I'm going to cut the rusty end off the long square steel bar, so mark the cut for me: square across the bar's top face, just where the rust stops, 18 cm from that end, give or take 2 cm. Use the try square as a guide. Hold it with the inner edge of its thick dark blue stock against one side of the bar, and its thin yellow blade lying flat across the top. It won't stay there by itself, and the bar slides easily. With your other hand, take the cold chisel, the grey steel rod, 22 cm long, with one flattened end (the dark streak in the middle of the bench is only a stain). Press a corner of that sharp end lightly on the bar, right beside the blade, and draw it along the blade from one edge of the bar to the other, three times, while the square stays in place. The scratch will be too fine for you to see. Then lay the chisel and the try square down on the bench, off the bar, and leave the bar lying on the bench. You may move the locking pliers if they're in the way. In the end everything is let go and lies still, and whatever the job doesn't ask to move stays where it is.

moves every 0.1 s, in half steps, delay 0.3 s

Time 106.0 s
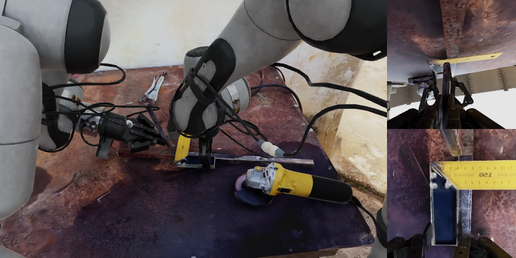C541 R506674412503600499511501599039e550527340 L477655417593537498508484598013e446539348

R506542473491504496490 L502504513
R506542473491504496490 L501504515
R506542473491504496490 L503506515
R506542473491504496490 L503508515
R506542473491504496490 L505510515
R506542473491504496490 L505512515
R506542473491504496490 L507514514
R506542473491504496490 L507516514
R506542473491504496490 L507518514
R506542473491504496490 L507518514
R506542473491504496490 L507518514
R506542473491504496490 L507520514
R506542473491504496490 L507520514
R506542473491504496490 L505518515
R506542473491504496490 L505512517
R506542473491504496490 L502508519
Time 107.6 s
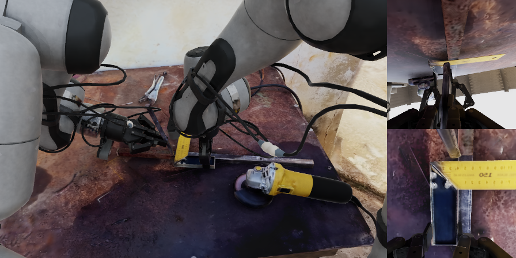C541 R506674412503600499511501599039e550527340 L478657416593537497509485598013e446539348

R506542473491504496490 L504506519
R506542473491504496490 L504506519
R506542473491504496490 L503506517
R506542473491504496490 L502506513
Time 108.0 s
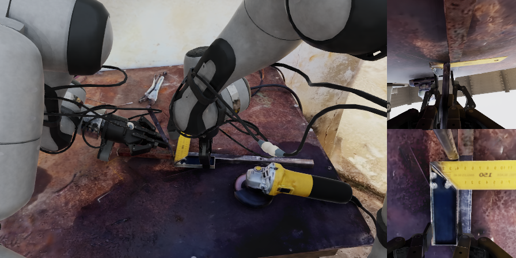C541 R506674412503600499511501599039e550527340 L478657416593538497509485598013e447540349

R506542473491504496490 L501506506
R506542473491504496490 L497508504
R506542473491504496490 L498508500
R506542473491504496490 L498508498
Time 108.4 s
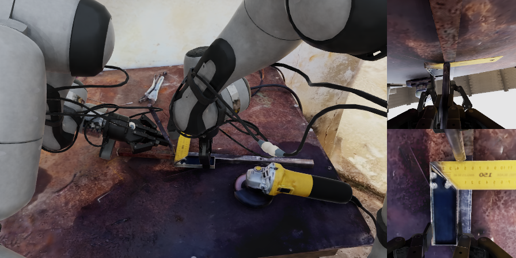C541 R506674412503600499511501599039e550527340 L479657418593537498508484598013e447540350

R506542473491504496490 L498508498
R506542473491504496490 L498508498
R506542473491504496490 L498506498
R506542473491504496490 L498506498
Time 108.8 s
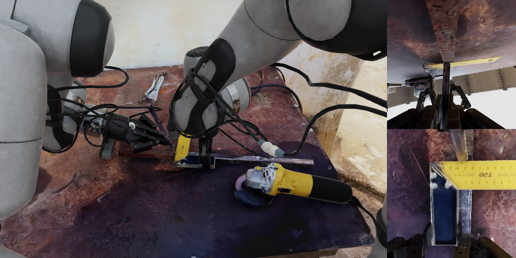C541 R506674412503600499511501599039e550527340 L479657419593536499508484598013e447541350

R506542473491504496490 L498508500
R506542473491504496490 L498508500
R506542473491504496490 L497508504
R506542473491504496490 L498508508
R506542473491504496490 L500508510
R506542473491504496490 L499508514
R506542473491504496490 L499508514
R506542473491504496490 L499508514
R506542473491502496490 L499508514
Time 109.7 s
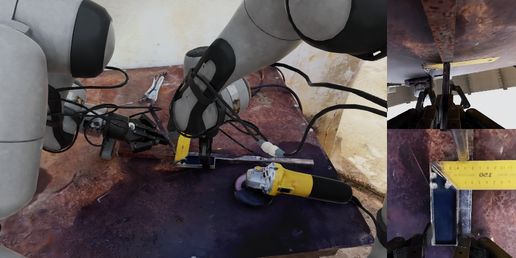C541 R506674412503600499511501599039e550527340 L479657419593536498508484598013e447541351

R506542473491502496490 L501508515
R506542473491502496490 L501508515
R506542473491502496490 L501508516
R506542473491502496490 L500508518
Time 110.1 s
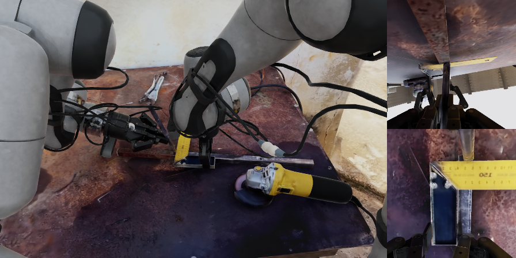C541 R506674412503600499511501599039e550527340 L479657421593535498508483598013e447542351

R506542473491502496490 L500508518
R506542473491502496490 L502508521
R506542473491502496490 L502508521
R506542473491502496490 L498496518
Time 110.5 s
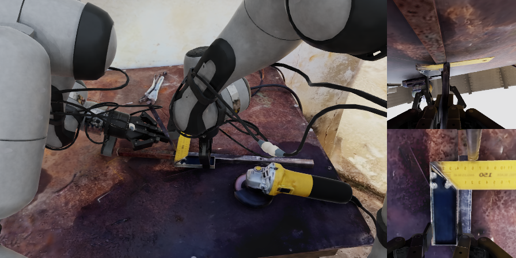C541 R506674412503600499511501599039e550527340 L479658423593536498508483598013e447544352

R506542473491502496490 L495476515
R506542473491502496490 L492456511
R506542473491502496490 L490440508
R506542473491502496490 L488434500
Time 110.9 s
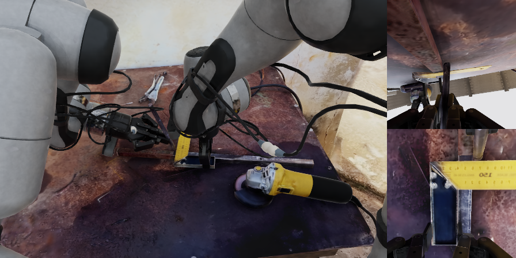C541 R506674412503600499511501599039e550527340 L479661424593538498509484598013e447545354

R506542473491502496490 L487428491
R506542473491502496490 L490432488
R506542473491502496490 L493438484
R506542473491502496490 L496446479
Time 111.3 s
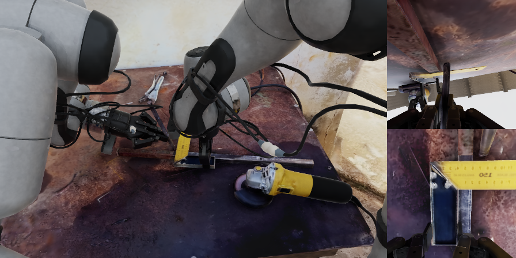C541 R506674412503600499511501599039e550527340 L477659427593538499508483598013e447545354

R506542473491502496490 L498450477
R506542473491502496490 L499452475
R506542473491502496490 L498454479
R506542473491502496490 L499460485
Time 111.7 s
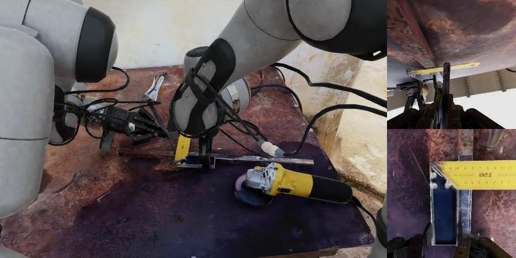C541 R506674412503600499511501599039e550527340 L477658427593538500507483598013e446544353

R506542473491502496490 L502472492
R506542473491502496490 L503486496
R506542473491502496490 L504498501
R506542473491502496490 L504508503
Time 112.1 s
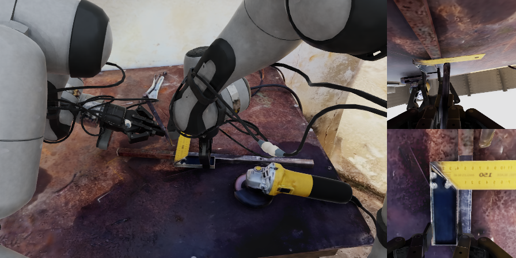C541 R506674412503600499511501599039e550527340 L476651424593536499508485599013e445541350

R506542473491502496490 L501510504
R506542473491502496490 L501510506
R506542473491502496490 L499510506
R506542473491502496490 L497510505
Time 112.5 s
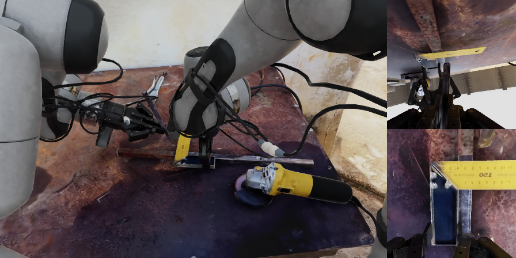C541 R506674412503600499511501599039e550527340 L477651423593536498508485598013e445539349

R506542473491502496490 L496510507
R506542473491502496490 L496510507
R506542473491502496490 L498508508
R506542473491502496490 L500504508
R506542473491502496490 L500502508
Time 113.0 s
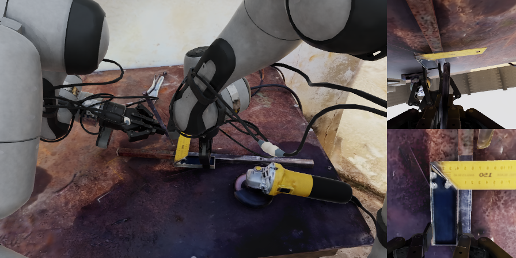C541 R506674412503600499511501599039e550527340 L476651423593536498508485599013e445540349

R506542473491502496490 L501500506
R506542473491502496490 L501500504
R506542473491502496490
R506542473491502496490
